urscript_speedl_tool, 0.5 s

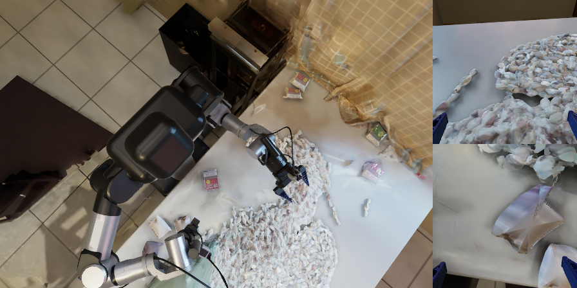R -120 1241 -131, 7 99 12, -57 14 -81, 98. L 363 1228 35, 63 30 -72, -75 -1 -66, 103. Camera 1411, 0 98 20, 100 0 0

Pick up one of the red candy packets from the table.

speedl(in_tool([-0.104, -0.010, -0.011, -0.21, -0.32, 0.34]), a=5) # right
rq_move(14) # right
speedl(in_tool([0.000, 0.000, 0.000, 0.00, 0.00, 0.00]), a=5) # left
rq_move(0) # left
